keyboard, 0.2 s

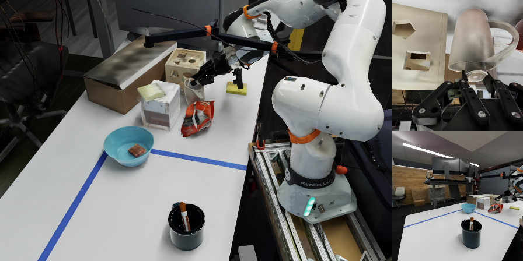R -10 866 1281, -83 56 4, -5 0 -100, 36. Camera 987, 0 66 75, 100 0 0

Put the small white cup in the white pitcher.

> a1 f6 w1 l2 x36
